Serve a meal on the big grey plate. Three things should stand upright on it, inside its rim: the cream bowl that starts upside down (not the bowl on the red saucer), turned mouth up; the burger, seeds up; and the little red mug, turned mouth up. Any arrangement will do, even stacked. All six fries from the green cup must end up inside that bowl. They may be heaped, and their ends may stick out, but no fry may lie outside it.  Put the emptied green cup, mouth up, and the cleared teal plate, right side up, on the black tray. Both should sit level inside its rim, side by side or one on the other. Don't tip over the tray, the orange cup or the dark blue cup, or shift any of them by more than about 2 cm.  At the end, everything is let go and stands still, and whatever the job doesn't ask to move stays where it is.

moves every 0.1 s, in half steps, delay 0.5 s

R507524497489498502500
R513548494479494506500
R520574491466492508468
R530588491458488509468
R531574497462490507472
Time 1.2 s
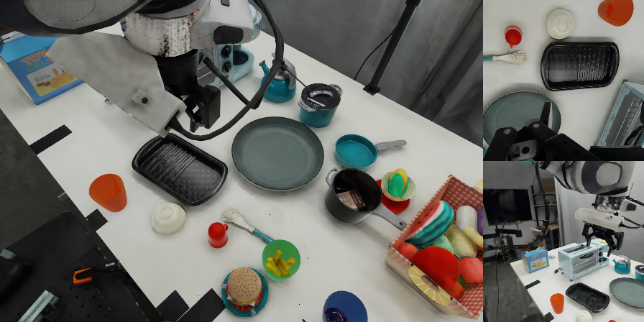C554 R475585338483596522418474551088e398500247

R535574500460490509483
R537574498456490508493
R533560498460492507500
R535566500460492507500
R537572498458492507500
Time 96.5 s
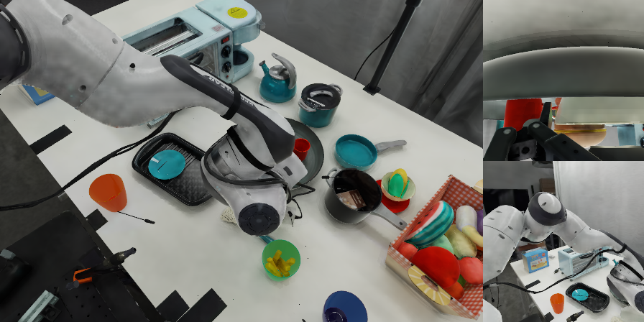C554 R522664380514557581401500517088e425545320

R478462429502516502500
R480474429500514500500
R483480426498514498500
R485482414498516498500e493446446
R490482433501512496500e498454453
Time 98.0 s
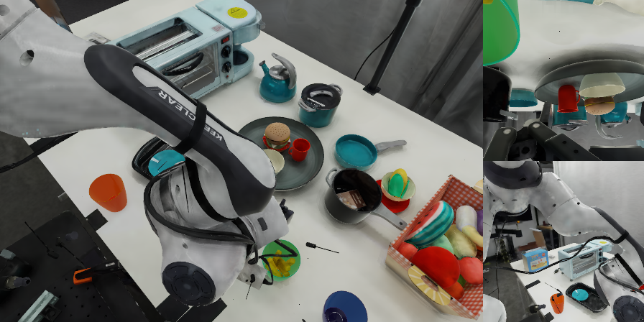C554 R515648339533562571411496545088e417519301

R507478416500522490500
R510478433502518490500
R510478431502518490500
R513478429502518490500
R515478428500518490500
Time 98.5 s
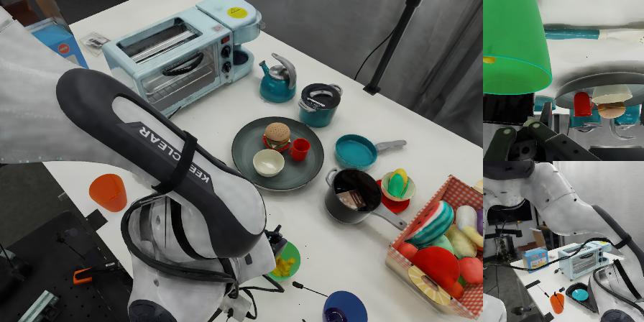C554 R513648325540563567416496553088e417514294

R514478433500518490500
R518476455500514490500
R523480463500512490500
R528484468500512490500
R532486469498512489500
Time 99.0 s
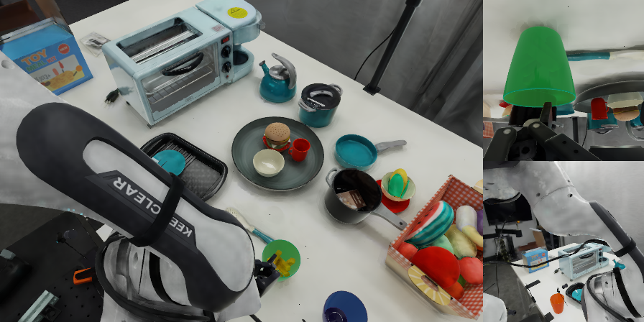C554 R510649311546563562421496562088e417510287

R536488468498510489500e499506516
R538488470498510487500e500508520
R540488471498510487500
R539490473498510487500
R539490473496508487500
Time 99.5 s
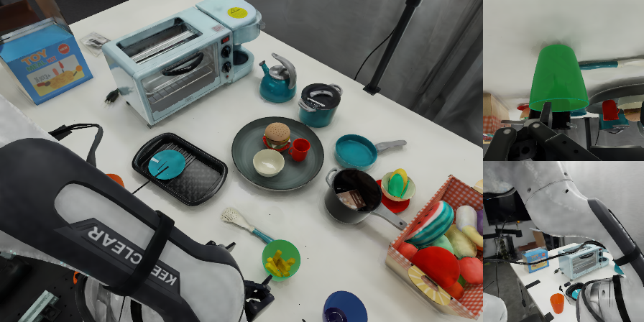C554 R508649303549564559426495567088e418508282

R541490475496508487500
R540488479496506487500
R542486483498504487500e500514535
R541486485498504487500e500514533
R541486487498504487500
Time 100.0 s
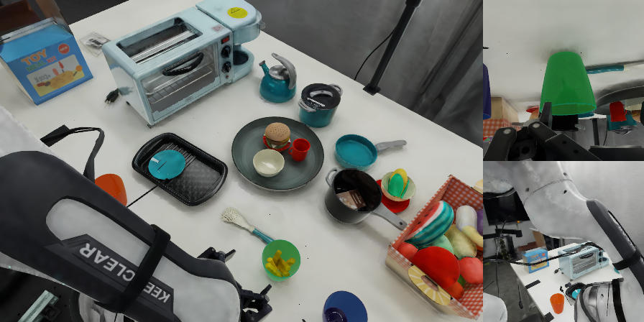C554 R508649299551564557429495570088e418508282

R539486489498504487500
R534488492498502489500
R527490495497500491500
R516494499497500495500
R508496499
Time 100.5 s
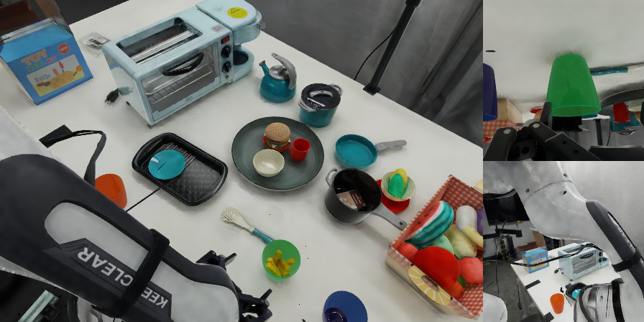C554 R509649297552564556430495571088e418508283

hold
hold
R495500503
R496500501
R496500501
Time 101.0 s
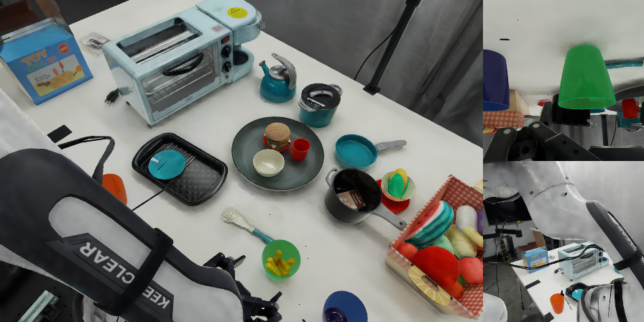C554 R513648296556562555430500572088e418510286

hold
hold
hold
hold
hold
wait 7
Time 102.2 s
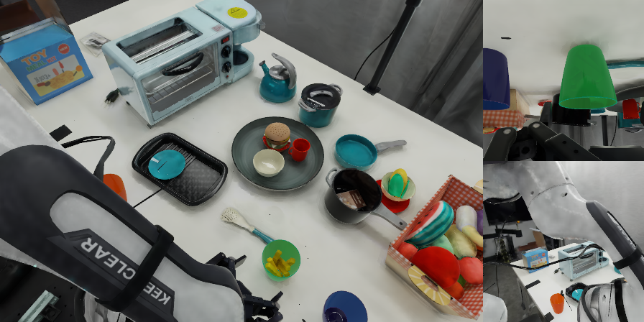C554 R513648296556562555430500572088e418510287

hold
hold
hold
R510510510
R521520520
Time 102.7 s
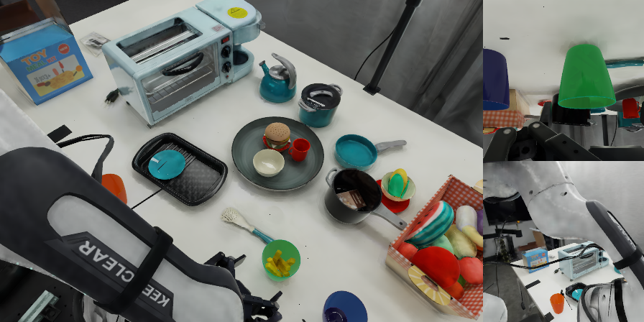C554 R513648296556562555430499572088e418510286

R531536530
R541548534
R538552525
R537554521
R533552518
R531548518
R528544515
R524538514
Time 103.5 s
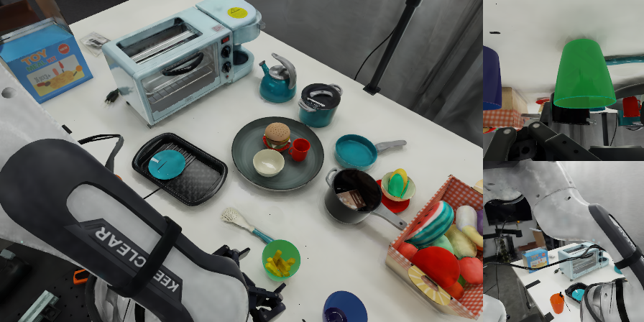C554 R516650301557561555430500572088e419513290

R522536514
R520532514
R520532516
R518532513
R515530509
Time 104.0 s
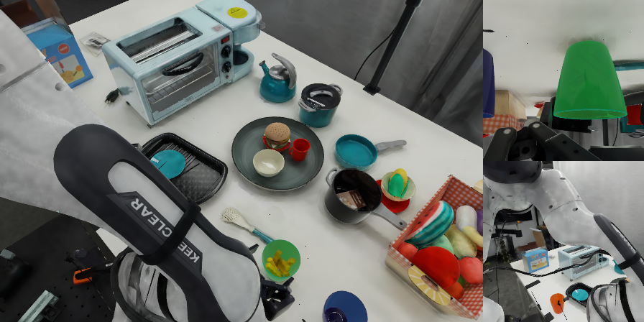C554 R520653304557561554430502571088e421518297

R511530506
R508530503
R506528503503502505500
R504528503503502505500
R504528503503500505500
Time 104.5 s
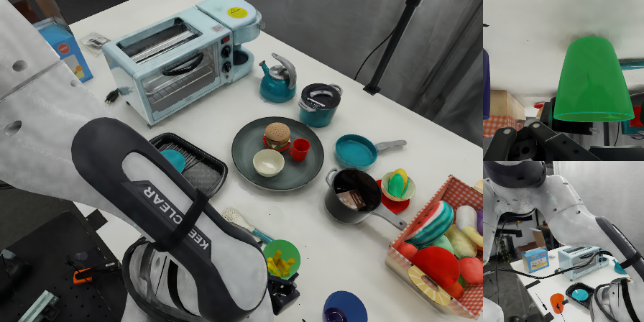C554 R523654306557561554430502571088e422520300

R504526501503500505460
R504520499501500504460
R502512498500500502460
R500504500498500500460
R496506499498500502460
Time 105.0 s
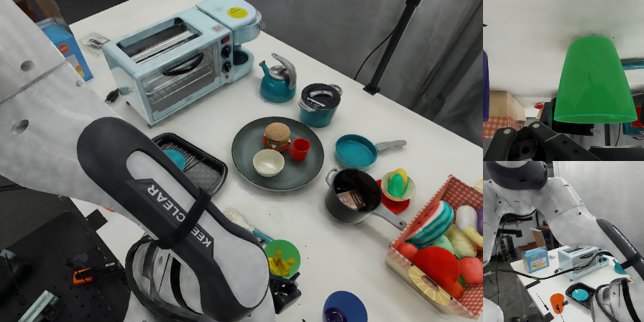C554 R523655307557561555430502572088e423521301

R494506499498500502460
R494506499
R494506499
R494506499
R494506499
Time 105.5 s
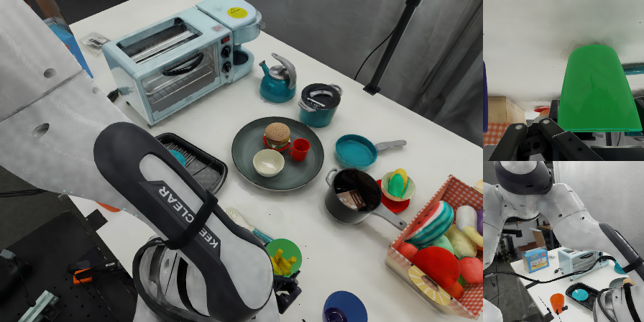C554 R525657307557561555430500572076e424524303

R494506499
R494506499
R494506499
R494506499
R494506499
R494506499
R494506499
R494506499
R494486497
R494468497
R492438497
R492410501
R480388535503504515490
R468380567509508528490
R457400592514510535490
R454422599516510537490
R455444592514512537490
R458464588510512536490
R462474589508510536490
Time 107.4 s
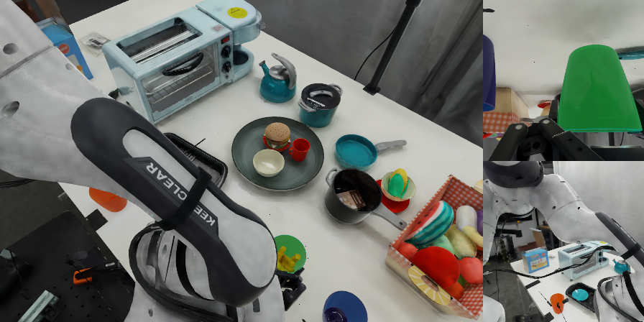C554 R525648309555566552432499574076e419518299

R463478591508510534490
R475480561504508523490
R477480559504508523490
R479482561504510525490
R476482575503512529490
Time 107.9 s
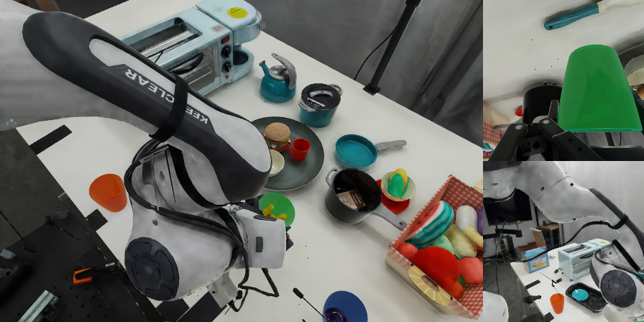C554 R518640328543573554441477577076e414510289

R484484556502508521490
R485486558500508520490
R487490561502510525490
R485490574503510529490
R489490559502508521490
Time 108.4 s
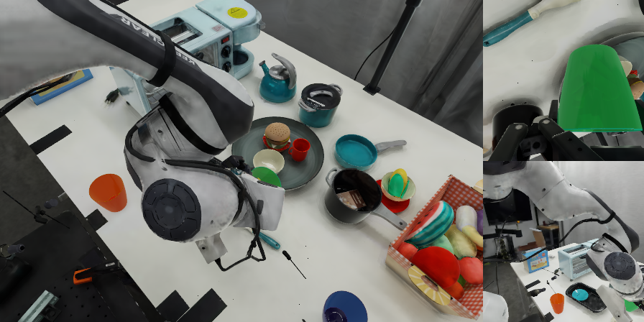C554 R512639343531577555451463579076e413511290

R489492563502508523490
R486496569504508525490
R484496580505508529490
R491494559502506521490e510512514
R493502562502506523490e515518521
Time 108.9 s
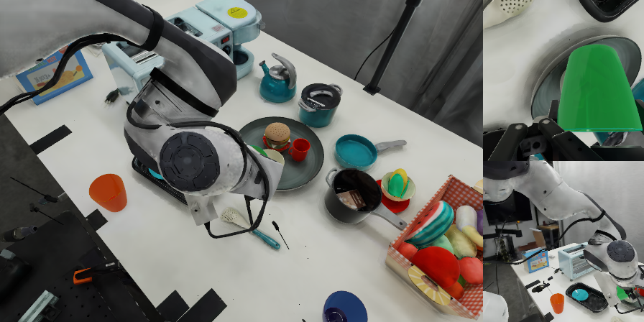C554 R508639355523580555462455581076e412512293

R492506566503506527490
R491506572505508527490
R502514557508506534490
R511520543511504541490
R523522518516502548490
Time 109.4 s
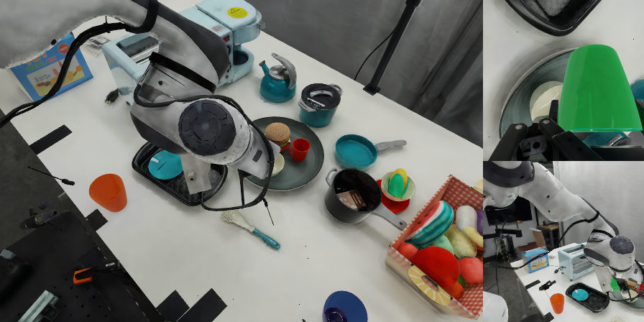C554 R503641369512582556476447582076e412517300

R536520500518500548490
R542512493520500548490
R541504495520498548490
R536496500520498548490
R534490504518498546490
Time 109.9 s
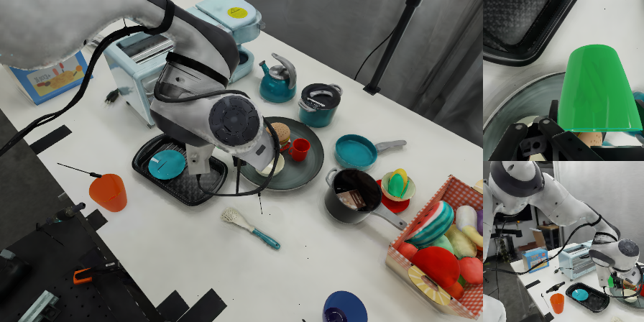C554 R499646379497579561492439579076e416522305

R529484507517498544490
R525478509515498539490
R523472508516496535490
R523470508514496535490
R523468508514498533490
